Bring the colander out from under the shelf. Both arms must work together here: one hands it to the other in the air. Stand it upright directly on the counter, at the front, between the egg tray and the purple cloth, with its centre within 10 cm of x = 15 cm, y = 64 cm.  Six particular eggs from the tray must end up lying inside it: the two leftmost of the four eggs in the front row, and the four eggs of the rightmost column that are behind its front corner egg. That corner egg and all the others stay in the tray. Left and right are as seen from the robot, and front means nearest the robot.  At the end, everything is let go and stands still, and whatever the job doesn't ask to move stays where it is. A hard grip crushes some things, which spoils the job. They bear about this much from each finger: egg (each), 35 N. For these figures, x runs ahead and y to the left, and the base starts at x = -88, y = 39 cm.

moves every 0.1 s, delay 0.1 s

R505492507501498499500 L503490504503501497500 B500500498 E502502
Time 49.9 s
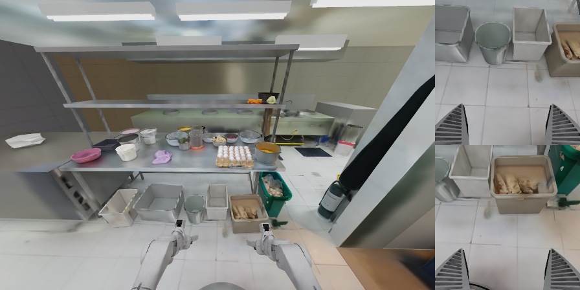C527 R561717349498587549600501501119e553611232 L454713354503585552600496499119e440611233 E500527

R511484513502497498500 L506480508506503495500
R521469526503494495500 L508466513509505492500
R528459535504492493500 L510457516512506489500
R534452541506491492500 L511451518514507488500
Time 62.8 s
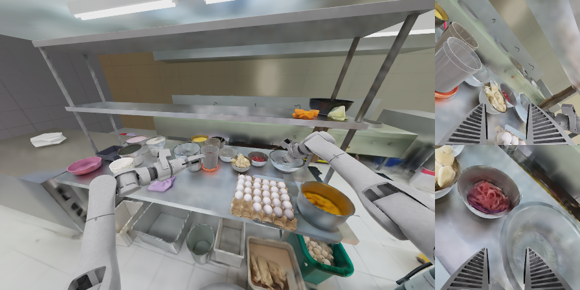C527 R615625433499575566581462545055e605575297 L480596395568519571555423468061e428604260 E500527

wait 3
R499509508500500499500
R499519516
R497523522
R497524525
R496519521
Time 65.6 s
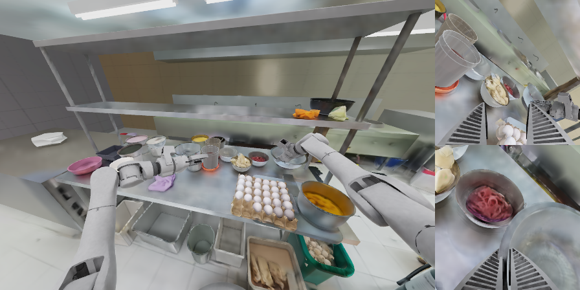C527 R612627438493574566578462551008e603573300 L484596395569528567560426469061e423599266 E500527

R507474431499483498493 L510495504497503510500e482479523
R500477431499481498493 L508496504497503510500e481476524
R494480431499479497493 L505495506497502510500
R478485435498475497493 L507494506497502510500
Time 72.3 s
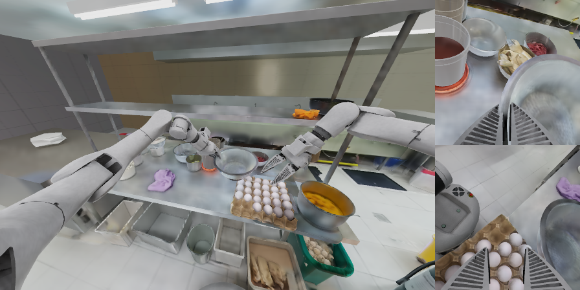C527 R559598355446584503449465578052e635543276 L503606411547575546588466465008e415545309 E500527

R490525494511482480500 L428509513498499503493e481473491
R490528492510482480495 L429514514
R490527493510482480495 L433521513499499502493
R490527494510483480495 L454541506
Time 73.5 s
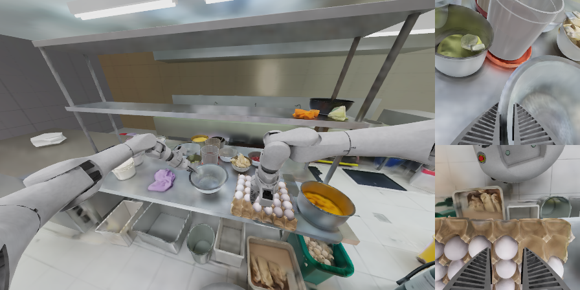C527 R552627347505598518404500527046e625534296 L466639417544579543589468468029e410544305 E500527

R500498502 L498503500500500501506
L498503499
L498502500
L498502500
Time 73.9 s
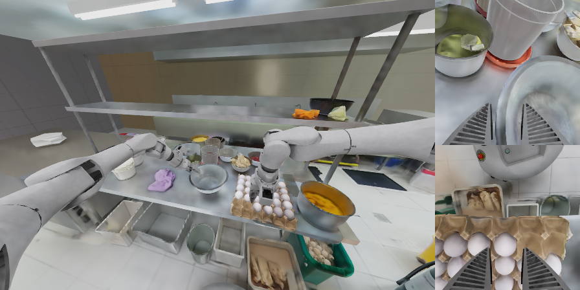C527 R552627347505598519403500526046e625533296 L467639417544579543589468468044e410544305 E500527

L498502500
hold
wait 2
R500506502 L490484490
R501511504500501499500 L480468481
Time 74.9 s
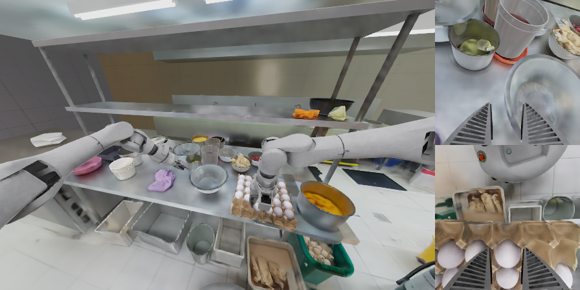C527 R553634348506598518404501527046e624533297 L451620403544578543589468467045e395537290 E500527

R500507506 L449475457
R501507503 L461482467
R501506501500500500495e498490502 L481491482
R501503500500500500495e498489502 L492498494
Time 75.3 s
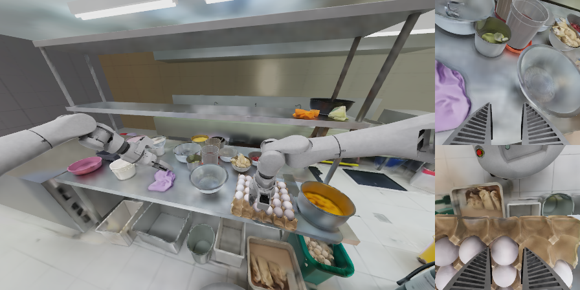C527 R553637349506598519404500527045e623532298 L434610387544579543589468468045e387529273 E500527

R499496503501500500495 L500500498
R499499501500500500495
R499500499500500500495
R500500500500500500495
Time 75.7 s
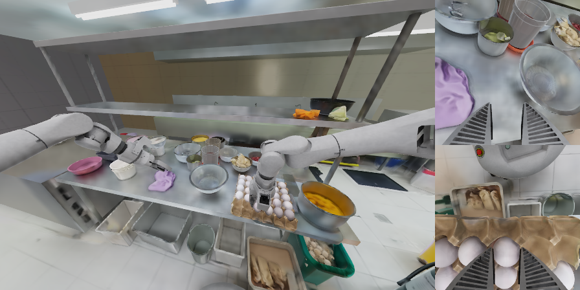C527 R553637350506598519404500527037e622529299 L433610387543579543589469468045e386528272 E500527

R500500500500500500495
R500500500500500500495
R500500500500500500508
hold
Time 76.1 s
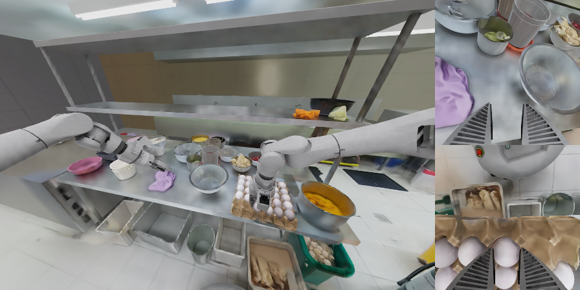C527 R553637350506598519404500527037e622529299 L433610387543579543589469468045e386528272 E500527

hold
hold
R500489500
R500478500
R496462505
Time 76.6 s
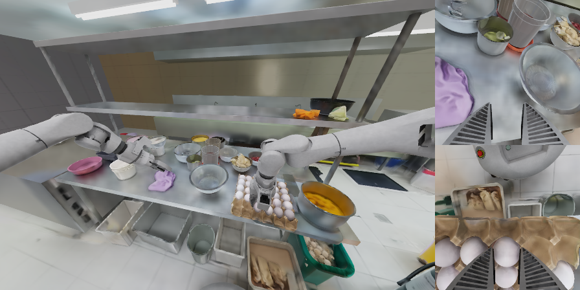C527 R553635349506598519404501528037e622527299 L433610387543579543589469468045e386528272 E500527

R493452508e496466501
R481459520504496500500e485463511
R470468535508493500500
R459485540510491499500
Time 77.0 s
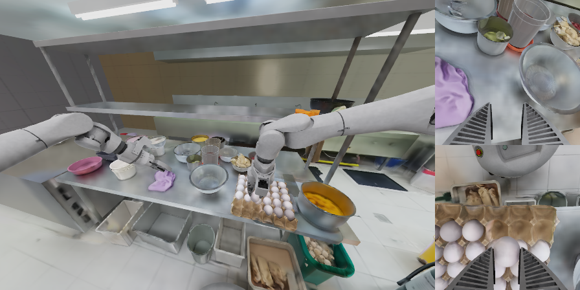C527 R547620354505598521403499525037e618518301 L433610387543579543589469468045e386528272 E500527

R452496543511489499500e463486528
R450502543511488499500e460490527
R452502545512488499500
R450503544512488499500
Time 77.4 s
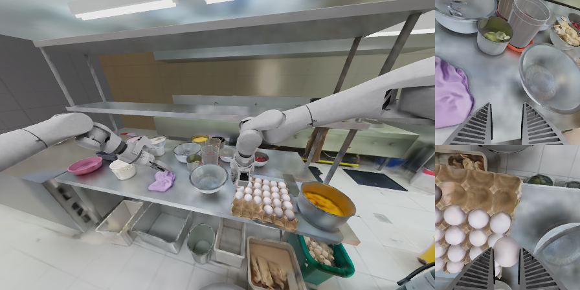C527 R529617372501593537401497510037e604513311 L433610387543579543589469468045e386528272 E500527

R448503543511488499500
R448503542511489500500
R448504542511488500500
R448507541510488499500
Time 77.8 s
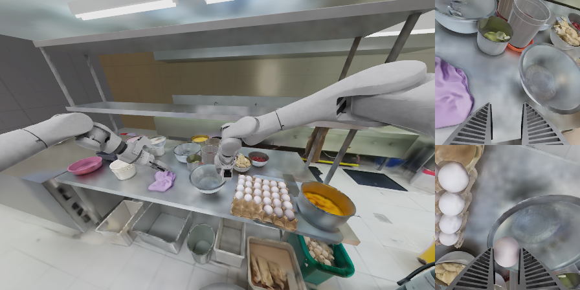C527 R509617391494585552400497493037e590517319 L433610387543579543589469468045e386528272 E500527

R449510540510489499500
R458525531508491500500
R468540522506494500500
R483549511502497499500
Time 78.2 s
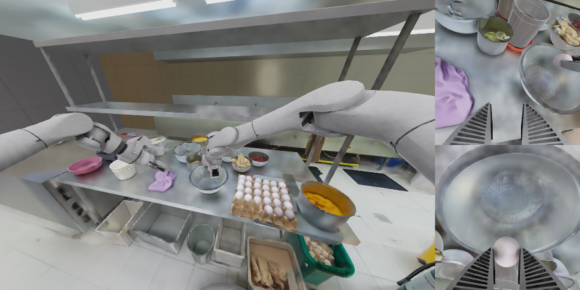C527 R490623407486577562402499479037e576525322 L433610387543579543589469468045e386528272 E500527

R490551502
R496539499
R497528498
R499514500500500500516e499515499
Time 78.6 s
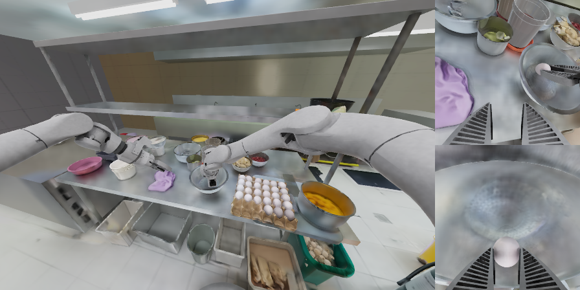C527 R487639409486577562403500477037e570536323 L433610387543579543589469468045e386528272 E500527

R499507500500500500516e501509499
R500504499500500500509
hold
hold
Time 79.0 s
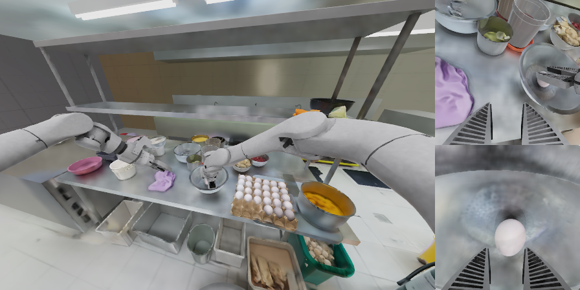C527 R487642409485577562403500477051e569539322 L433610387543579543589469468045e386528272 E500527

hold
hold
hold
hold
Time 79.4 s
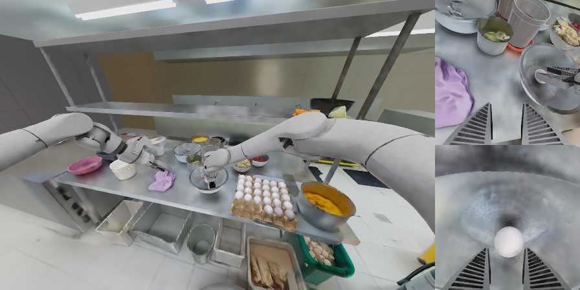C527 R487642409485577562403500477051e569539323 L433610387543579543589469468045e386528272 E500527

R502488499
R502475499
R506456497500501501500
R511445493499502501500
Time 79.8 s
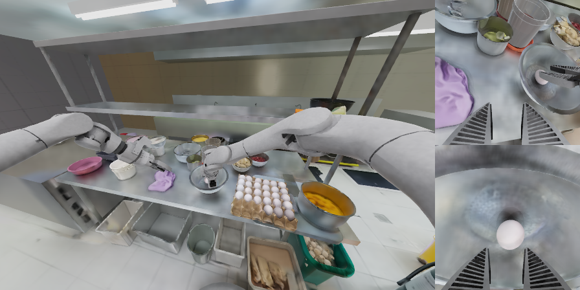C527 R487637408486577562403500477051e572535323 L433610387543579543589469468045e386528272 E500527

R528455481496505500500
R542469470493508500500
R549484463491510501500
R551491462490510502500e545490487
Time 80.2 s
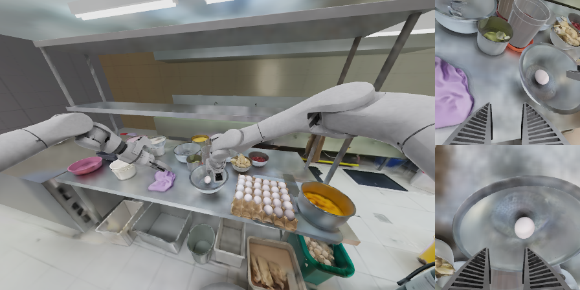C527 R500624397491582557401499485051e583524321 L433610387543579543589469468045e386528272 E500527

R553495460490510501496e545493484
R554497458490511501500
R552497459490511501500
R554497459490511501500
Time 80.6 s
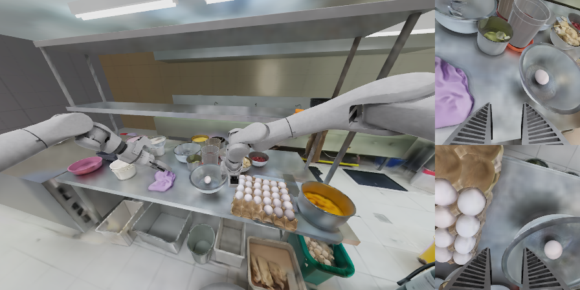C527 R522623379498590544400497500047e601520315 L433610387543579543589469468045e386528272 E500527

R554497459490511501500
R553497458490511501500
R552498458490511501500e535489466
R552498458490511501500e533490463
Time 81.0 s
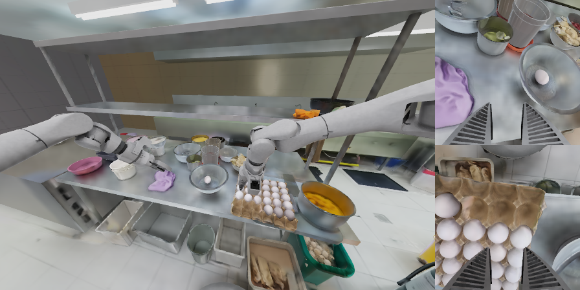C527 R544624361504595530401499516047e616519303 L433610387543579543589469468045e386528272 E500527

R543499467493508502495
R538507470495506501495
R527512479497504501500
R515513488
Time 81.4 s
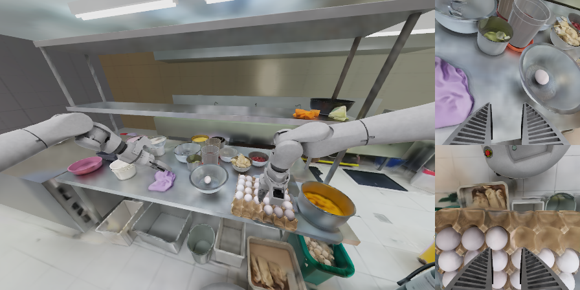C527 R562627347506598519404501526042e628519291 L433610387543579543589469468045e386528272 E500527

R506508495e503495494
R500502498e499490500
R498494505
R499497502
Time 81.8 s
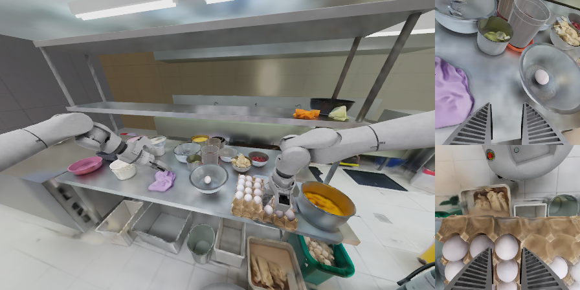C527 R565630345505598519404500527042e630519287 L433610387543579543589469468045e386528272 E500527

hold
hold
hold
hold
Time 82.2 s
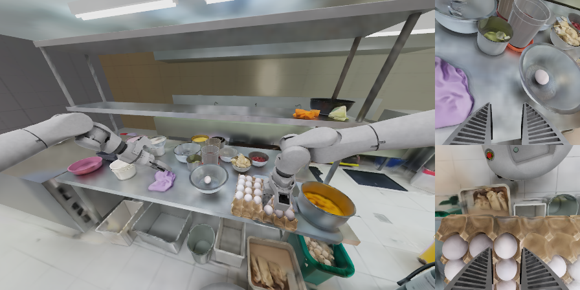C527 R565630345505598519404500527042e630519287 L433610387543579543589469468045e386528272 E500527

hold
R501506501
R501512503
R502516503
R502516502
R502513501e496495506
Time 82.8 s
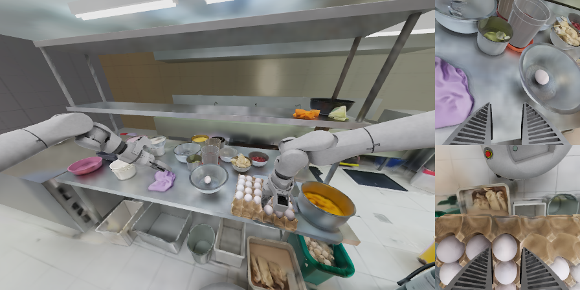C527 R565634346505598519404499527042e629520288 L433610387543579543589469468045e386528272 E500527

R502510501e496493505
R500502504501500499495
R500500502501500500495
R500500500500500500495
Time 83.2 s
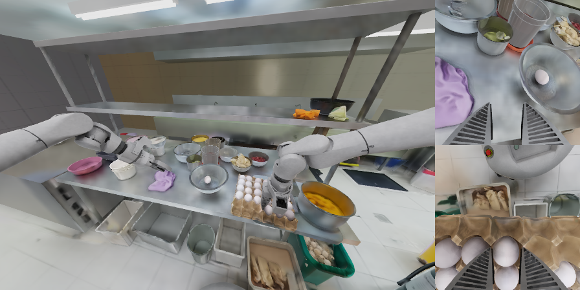C527 R565637346505598519404500527039e628518290 L433610387543579543589469468045e386528272 E500527

R500500500500500500495
R499500500500499500495
R499499500500499500495
R500500500500500500495
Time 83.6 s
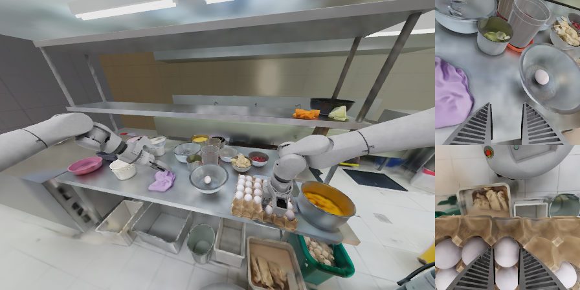C527 R566637346505598519404500527036e628518290 L433610387543579543589469468045e386528272 E500527

R500500500500500500508
hold
hold
hold
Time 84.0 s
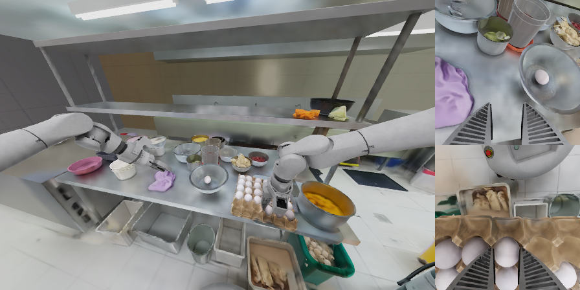C527 R566637346505598519404500527036e628518290 L433610387543579543589469468045e386528272 E500527

R500487500
R500475500
R494460505
R490450509501500500500
R476461523505495500500
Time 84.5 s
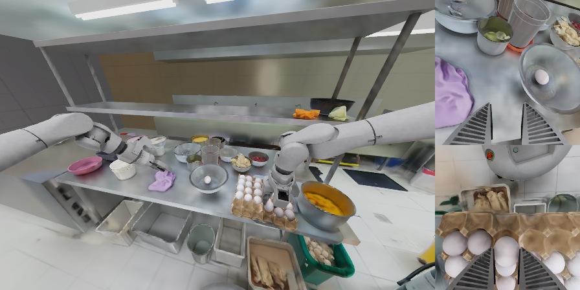C527 R564626347505598518404500527036e627514290 L433610387543579543589469468045e386528272 E500527

R463475536508492500500e474473526
R453491540508489499500e465479536
R449498546510488498500
R448506544510488499500
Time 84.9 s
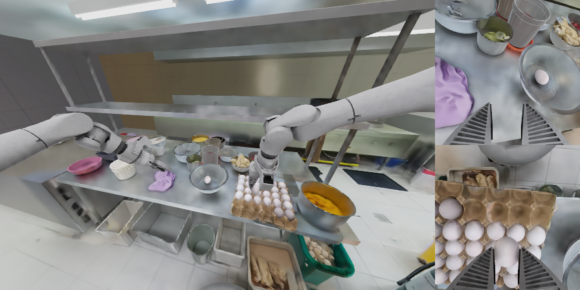C527 R548616362502595530401497515036e618506299 L433610387543579543589469468045e386528272 E500527

R447507543510487499500
R446506543510487499500
R446506543509488499500
R446507544509488499500
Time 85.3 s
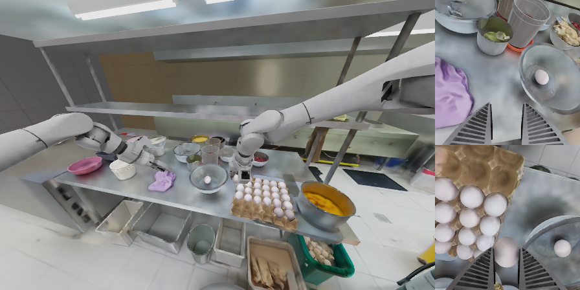C527 R526617381496590544400497497036e602508311 L433610387543579543589469468045e386528272 E500527

R445509543509487499500e462522522
R452522536508489499500e465530519
R461536528506492499500
R475548515503495500500
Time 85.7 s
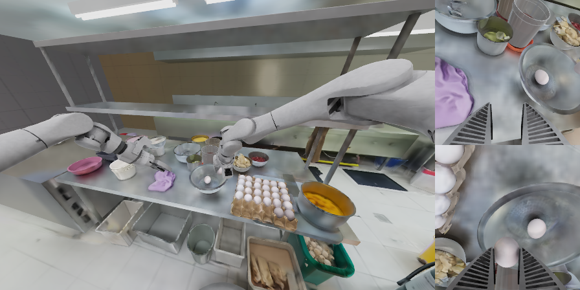C527 R505621398489583554402500480036e587516319 L433610387543579543589469468045e386528272 E500527

R489555506
R498545500
R499531498
R500516499500500500516
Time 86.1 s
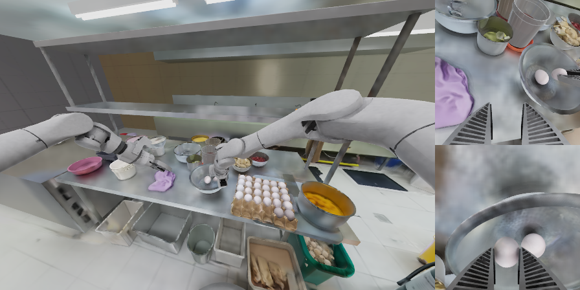C527 R500638401487582555403500477036e581527322 L433610387543579543589469468045e386528272 E500527

R500508500500500500516
R501504501500501500509
R501503500
R501502500
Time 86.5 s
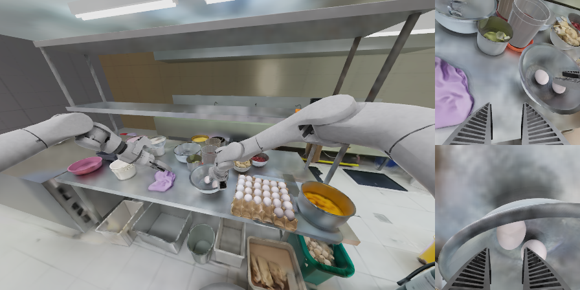C527 R500641401487582555403500477049e580530322 L433610387543579543589469468045e386528272 E500527

R501502500
R502502500
R502501500
hold
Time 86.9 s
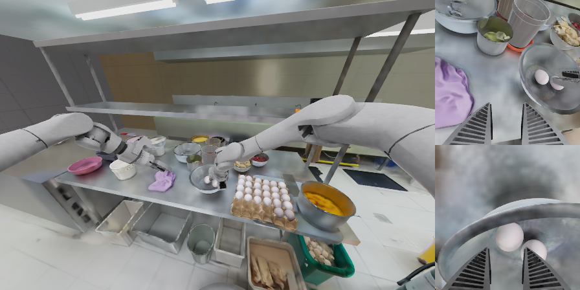C527 R500641401487582555403500478049e580530322 L433610387543579543589469468045e386528272 E500527

hold
hold
hold
R501488500
R502476500
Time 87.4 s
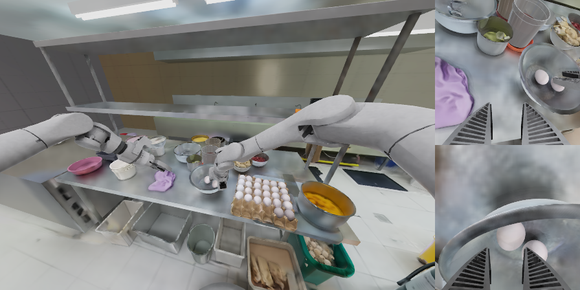C527 R501641401487582555402500478050e580529322 L433610387543579543589469468045e386528272 E500527

R508457500
R514445499499501500500
R535456497496505500500
R552471495495507500500
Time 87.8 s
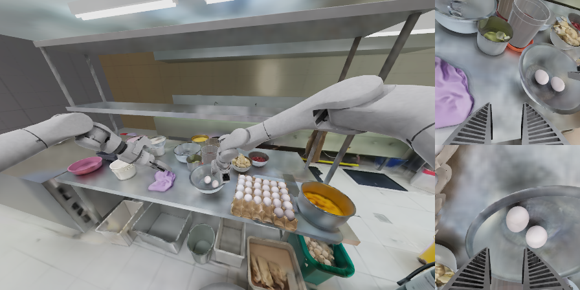C527 R506627399489584553402500480050e586520320 L433610387543579543589469468045e386528272 E500527

R564486492493509501500e543491482
R568493491492510501500e543498481
R569497490492511501500
R568497490492511500500
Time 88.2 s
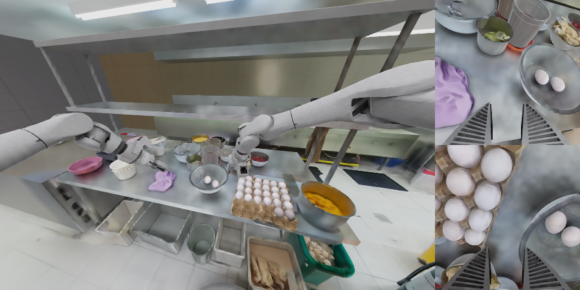C527 R532622396495589545400498493050e601516314 L433610387543579543589469468045e386528272 E500527

R568497490492510500500
R568496491493510501500
R568496491493511501500e528507478
R568496491492511501500e523510481
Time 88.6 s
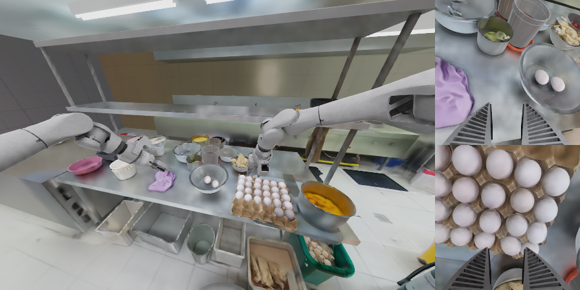C527 R560623391501594534400498508050e613516306 L433610387543579543589469468045e386528272 E500527

R567499490492510501496
R568501488492510501500
R561506490494509500500
R553510493496507500500
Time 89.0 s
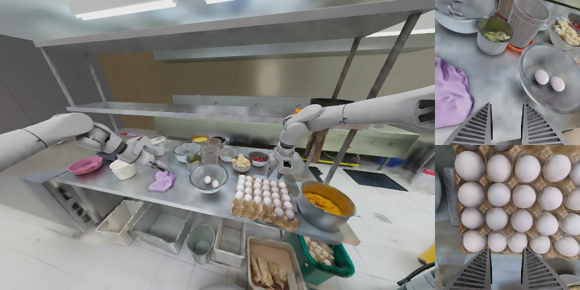C527 R587624386505597522403499523046e621519299 L433610387543579543589469468045e386528272 E500527

R536515495497503500500
R523518496e505515496
R510511497e504511496
R504505497
